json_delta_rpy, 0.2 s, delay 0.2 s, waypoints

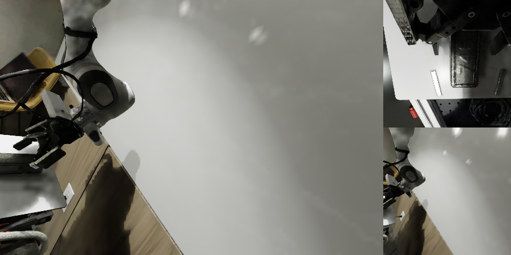R 322 43 80, -61 2 -80, -4 -100 1, 88. Camera 149 -445 511, 84 49 -24, 53 -66 53

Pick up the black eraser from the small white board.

{"arm": {"position": {"x": -2.3, "y": -0.9, "z": 56.2}, "rotation": {"roll": -0.6, "pitch": 0.9, "yaw": 0.6}}}
